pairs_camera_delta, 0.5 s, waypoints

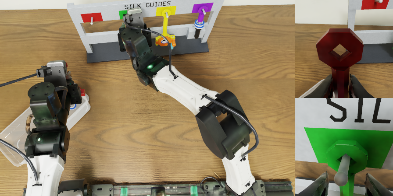R -56 -245 821, -21 -77 61, 98 -19 10, 39. L -240 -66 724, -8 -70 71, 100 -7 4, 14. Camera 904, 0 -32 -95

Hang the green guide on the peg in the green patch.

R: position x=+47 y=+95 z=-38 rotation rx=-4.9 ry=+1.5 rz=-5.9 grip=+1 | L: position x=+69 y=-98 z=+51 rotation rx=-0.4 ry=+0.6 rz=-1.5 grip=-14
